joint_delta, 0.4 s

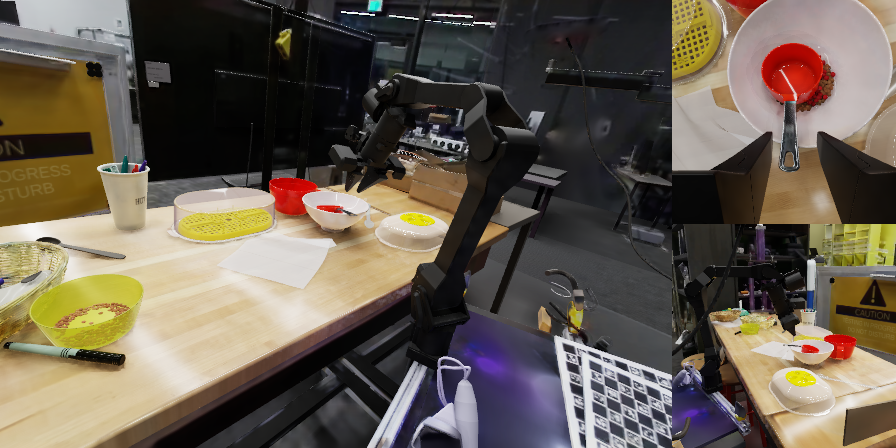R joints -36 81 81 -67 -10 -4, 272 -160 137, 41 -9 -91, -48 -87 -13, 31. Camera -37 519 337, 42 -83 -37, -86 -49 13

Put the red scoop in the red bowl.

R511724741291504491501
